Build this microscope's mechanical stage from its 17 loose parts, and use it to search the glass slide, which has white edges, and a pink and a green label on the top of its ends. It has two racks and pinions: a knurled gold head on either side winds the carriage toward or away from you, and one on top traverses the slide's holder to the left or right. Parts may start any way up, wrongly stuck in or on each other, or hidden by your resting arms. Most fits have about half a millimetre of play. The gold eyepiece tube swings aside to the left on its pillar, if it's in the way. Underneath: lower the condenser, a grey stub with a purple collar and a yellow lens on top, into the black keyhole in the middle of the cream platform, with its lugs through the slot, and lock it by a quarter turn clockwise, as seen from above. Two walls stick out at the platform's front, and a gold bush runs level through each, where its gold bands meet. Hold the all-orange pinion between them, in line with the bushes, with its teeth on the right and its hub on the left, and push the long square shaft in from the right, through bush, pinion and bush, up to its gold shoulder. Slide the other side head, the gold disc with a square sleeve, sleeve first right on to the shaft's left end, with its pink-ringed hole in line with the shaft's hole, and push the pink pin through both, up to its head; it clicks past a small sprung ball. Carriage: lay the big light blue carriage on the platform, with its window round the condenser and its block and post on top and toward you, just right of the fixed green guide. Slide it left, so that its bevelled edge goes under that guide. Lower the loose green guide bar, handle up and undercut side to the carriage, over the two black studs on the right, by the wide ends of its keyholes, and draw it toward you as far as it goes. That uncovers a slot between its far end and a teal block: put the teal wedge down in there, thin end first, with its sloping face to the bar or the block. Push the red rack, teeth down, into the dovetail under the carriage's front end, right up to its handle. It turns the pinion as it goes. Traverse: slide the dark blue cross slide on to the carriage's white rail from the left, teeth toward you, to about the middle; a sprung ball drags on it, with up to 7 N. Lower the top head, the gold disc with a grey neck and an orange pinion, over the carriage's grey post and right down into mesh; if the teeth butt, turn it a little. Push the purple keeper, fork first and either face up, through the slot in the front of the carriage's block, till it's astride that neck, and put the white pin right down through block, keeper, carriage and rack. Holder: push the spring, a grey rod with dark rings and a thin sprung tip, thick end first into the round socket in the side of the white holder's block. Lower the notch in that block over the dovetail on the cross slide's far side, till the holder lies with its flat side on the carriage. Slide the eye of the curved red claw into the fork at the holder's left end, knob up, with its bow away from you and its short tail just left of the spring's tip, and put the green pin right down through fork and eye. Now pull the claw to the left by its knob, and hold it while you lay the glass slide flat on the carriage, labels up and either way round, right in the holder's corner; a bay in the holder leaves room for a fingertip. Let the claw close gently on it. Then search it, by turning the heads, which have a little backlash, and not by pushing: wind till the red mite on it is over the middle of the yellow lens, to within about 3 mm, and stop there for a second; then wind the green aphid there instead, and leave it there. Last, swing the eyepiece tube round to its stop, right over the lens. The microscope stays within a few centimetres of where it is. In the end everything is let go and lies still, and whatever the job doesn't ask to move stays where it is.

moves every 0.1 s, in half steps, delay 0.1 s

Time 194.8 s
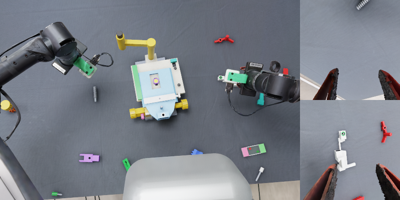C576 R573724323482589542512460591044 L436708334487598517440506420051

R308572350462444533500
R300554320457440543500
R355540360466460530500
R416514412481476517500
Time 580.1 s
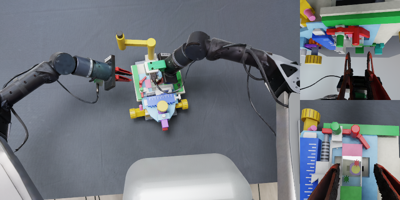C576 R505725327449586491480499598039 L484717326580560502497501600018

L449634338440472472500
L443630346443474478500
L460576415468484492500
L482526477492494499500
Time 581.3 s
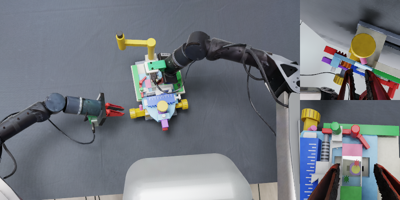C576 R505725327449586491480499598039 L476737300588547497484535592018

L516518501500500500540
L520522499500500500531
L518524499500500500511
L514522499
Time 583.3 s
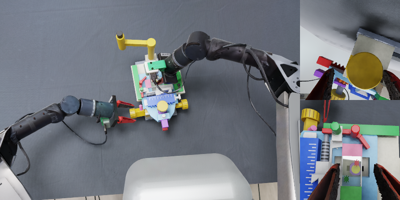C576 R505725327449586491480499598039 L485745300589546497485535592061

L500510500
L502510500
L502510500
L502510500
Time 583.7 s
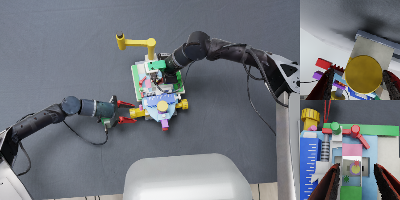C576 R505725327449586491480499598039 L486746300589546497485534593061

L500510500
L500510500
L500508500
L498508502
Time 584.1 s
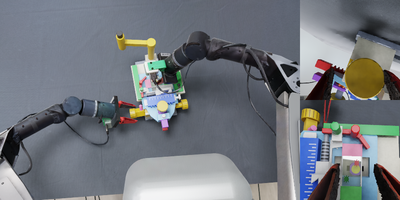C576 R505725327449586491480499598039 L487746300589546497485534593061

L498508502
L496506502
L496506500
L498504500
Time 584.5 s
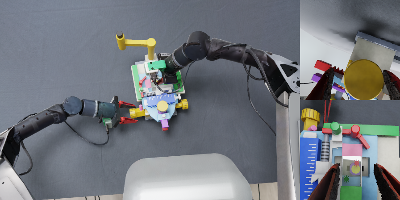C576 R505725327449586491480499598039 L487747300589546497485534593061

hold
L498502500500500500494
L498502500500500500494
L500500500500500500488
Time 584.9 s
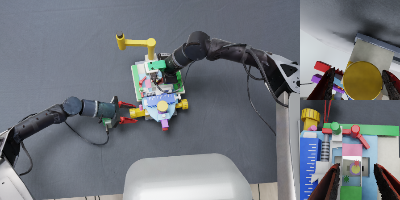C576 R505725327449586491480499598039 L486747300588547497485534593058

L500500500500500500488
L500498500500500500488
L500498500500500500488
L500500500500500500488
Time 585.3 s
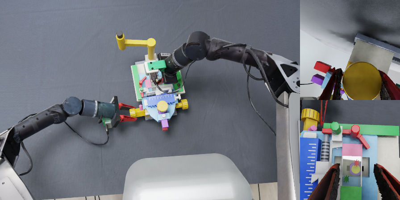C576 R505725327449586491480499598039 L486747300588547497485534593041

L500500500500500500488
L500500500500500500488
L500500500500500500494
L500498500500500500494
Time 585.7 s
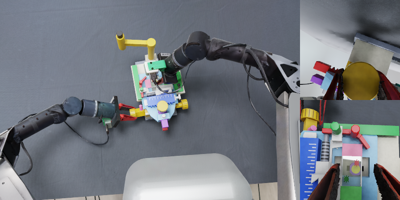C576 R505725327449586491480499598039 L486747300588547498485534593038

L500500500500500500494
L500500500500500500504
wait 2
L500500500510500503500
L498500500522500504500
L498500500528500504500
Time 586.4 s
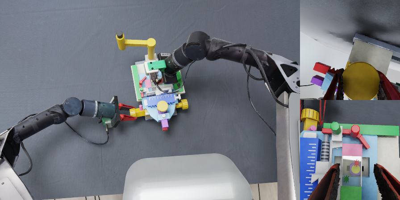C576 R505725327449586491480499598039 L486747300588548500485529594038

L498500500528498504500
L500500500516500503500
hold
hold
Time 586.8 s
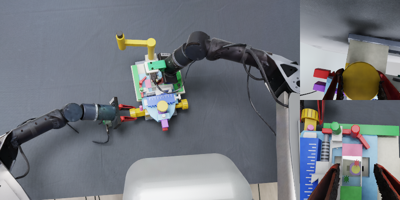C576 R505725327449586491480499598039 L486747301587549507484515597038

hold
R499488488498498498500
R497460460497496490500
R497428428497492484500
R504412414502488478500
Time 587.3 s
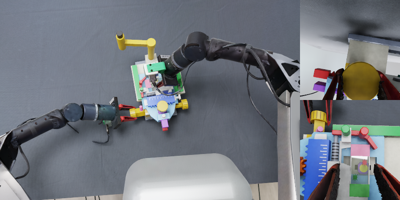C576 R505721321454588488479502598039 L486747301587550507484515598038

R514422421506490478500
R514448447507492484500
R508478478505496492500
R504496498
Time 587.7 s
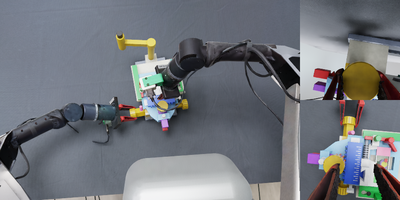C576 R507708308466593488474503597039 L486747301587550507484515598038

hold
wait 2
R511506481502500494500
R532518450507498484500
R536520442509496483500
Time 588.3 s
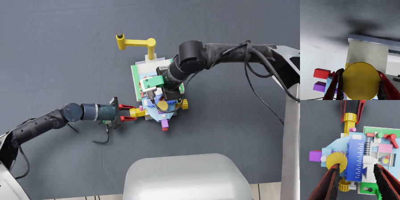C576 R509709306469595490475502597039 L486747301587550507484515598038

R520512465505498492500
R507502490
hold
hold
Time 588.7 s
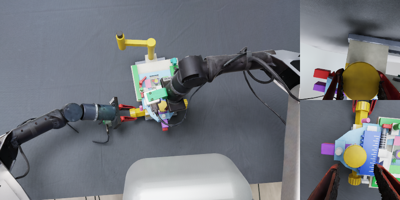C576 R513711300475597493475500597039 L486747301587550507484515598038

hold
hold
R500500500500500500533
R500500500500500500533
R500500500500500500519
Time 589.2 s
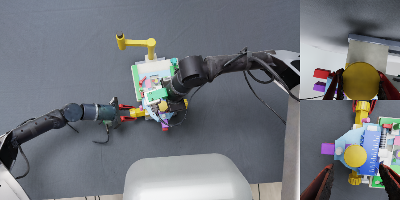C576 R513711300475597493474500597068 L486747301587550507484515598038

hold
hold
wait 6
R492526499
R482576497
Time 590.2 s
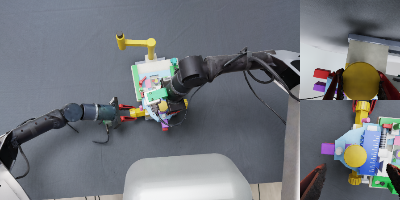C576 R513711300475597494475500597071 L486747301587550507484515598038

R479592488
R485558485
R494516494
R500500504
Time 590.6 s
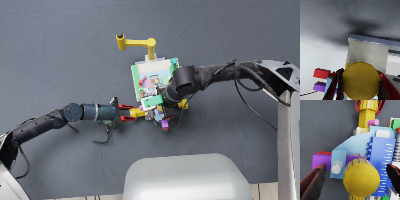C576 R510724298474596492474501597071 L486747301587550507484515598038

R500500504
R500500504
R502500504
R500500502500500500494
R500500502500500500494
R500500502500500500488
R500500500500498500488
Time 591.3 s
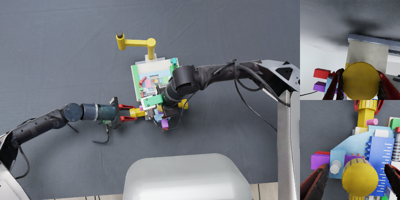C576 R510724299475596493475501597064 L486747301587550507484515598038

R500500500500498500488
R500498500500500500488
R500498500500500500488
R500500500500500500488
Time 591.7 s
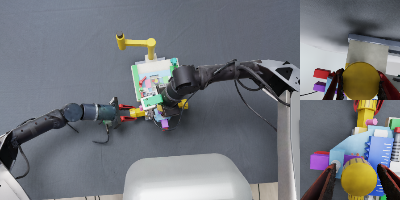C576 R510723299475596493474500597043 L486747301587550507484515598038

R500500500500500500488
R500500498500500500488
R500500500500500500488
R500500498500500500494
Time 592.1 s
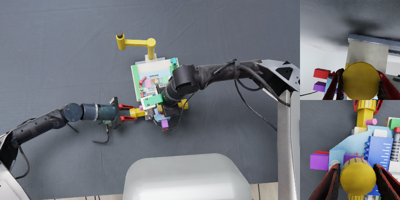C576 R510723299475596493474500597037 L486747301587550507484515598038

R500500498500500500494
R500500498500500500494
R500500500500500500504
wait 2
R500502498500514500500
R500502498500526500500
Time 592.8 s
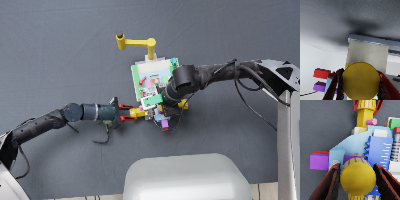C576 R510723299475596493477501597037 L486747301587550507484515598038

R502500498502528500500
R500500500500530500500
R500500498500528502500
R500500498502528502500
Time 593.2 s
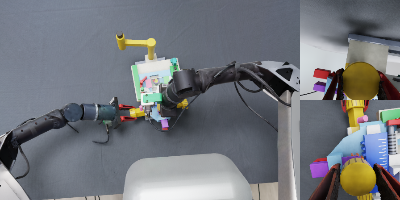C576 R509723299474597500501501600037 L486747301587550507484515598038

R500500498502530500500
R498500498500530500500
R500500498500528500500
R500500500502528500500
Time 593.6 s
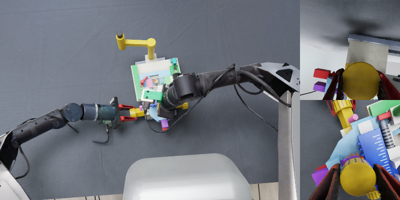C576 R509723299474596505522501598037 L486747301587550507484515598038

R500500500502528500500
R500500498502528500500
R500500498500530500500
R500500498500528500500
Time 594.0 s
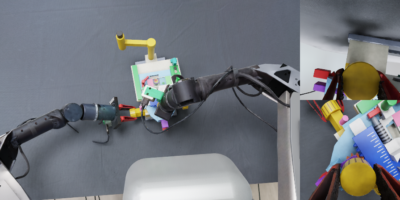C576 R509723300476596511543501590037 L486747301587550507484515598038

R500500498500514500500
hold
hold
hold
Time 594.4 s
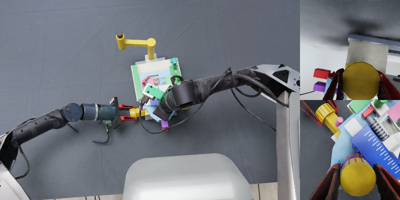C576 R509723300477596513552501586037 L486747301587550507484515598038

hold
hold
hold
hold
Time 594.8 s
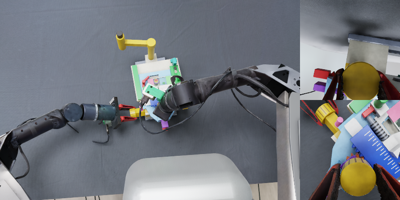C576 R509723300477596513551500586037 L486747301587550507484515598038

hold
hold
hold
hold
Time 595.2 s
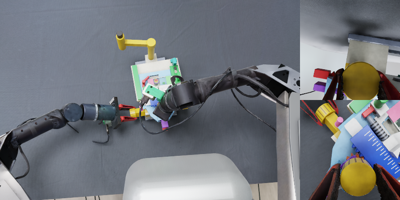C576 R509723300477596514551500586037 L486747301587550507484515598038

hold
hold
hold
hold
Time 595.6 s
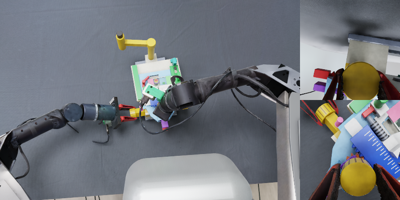C576 R509723300477596514551500586037 L486747301587550507484515598038

R500500500500486500500
R500500500500470500500
R500500502498466500500
R500500502496468500500
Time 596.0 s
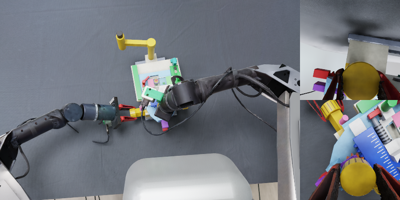C576 R509723299475596511538499593037 L486747301587550507484515598038

R500500504498468500500
R500500502498468500500
R500500502498468500500
R500500504498468500500
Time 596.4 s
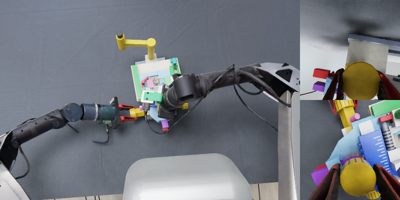C576 R510723299474597504513499599037 L486747301587550507484515598038

R500500502498468500500
R498500502498466500500
R500500502498466500500
R498500502500468500500
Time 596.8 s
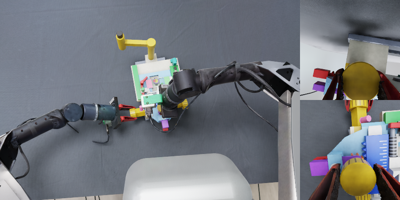C576 R510723299474597497487500599037 L486747301587550507484515598038

R500500502500468500500
R500500502498466498500
R498500502498466498500
R498500502498466498500
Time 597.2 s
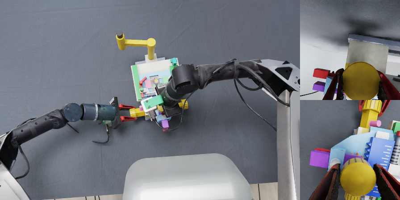C576 R510723299477597490460500591037 L486747301587550507484515598038

R498500502498466500500
R498500502500466500500
R498500502500466500500
R498500502500466498500
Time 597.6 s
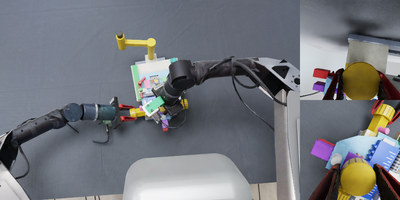C576 R510723299479597485440500580037 L486747301587550507484515598038

R498500504498468498500
R498500502498466498500
R500500502500466500500
R498500502500466500500
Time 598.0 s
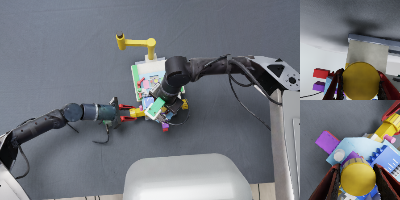C576 R510723299485597480422501562037 L486747301587550507484515598038

R498502504498466498500
R498500504500466498500
R498500504500466498500
R498500504500466500500
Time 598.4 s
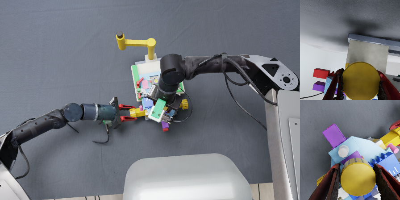C576 R511723299492597476407501537037 L486747301587550507484515598038

R498502504500466500500
R498502504500466500500
R498500502500482498500
hold
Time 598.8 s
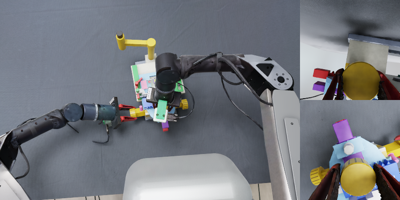C576 R511723299497597475401501517037 L486747301587550507484515598038

hold
hold
hold
hold
hold
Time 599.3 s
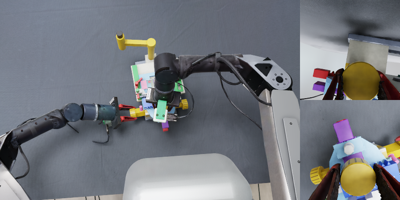C576 R511723299498597475401502516037 L486747301587550507484515598038

hold
hold
R500500502500500500518
R500500502500500500518
R500500500500500500512
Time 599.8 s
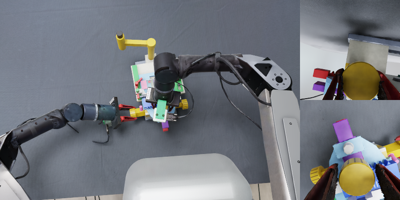C576 R511723299498597475401502516048 L486747301587550507484515598038

hold
hold
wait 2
R502488502
R502478506
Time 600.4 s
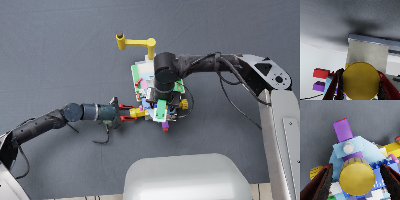C576 R511723299498597475401502517055 L486747301587550507484515598038

R501468508
R501468510
R501468508
R503468508
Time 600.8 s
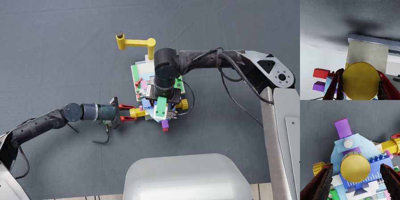C576 R511718300498597475401502516055 L486747301587550507484515598038

R503472508
R504484506
R504494502
hold
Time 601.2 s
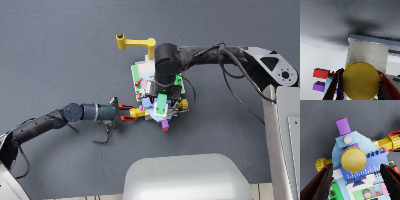C576 R510714301497597475401501516055 L486747301587550507484515598038

hold
L500498500486500497500
L502498500472500494500
L502500498466502494500
L502500498466502494500
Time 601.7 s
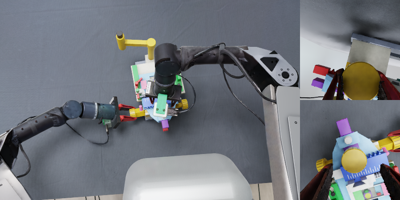C576 R511714301498597475401502516055 L486747300588548501484526595038

L502498498464500494500
L504500498464500494500
L504498498466502494500
L504498498466502494500
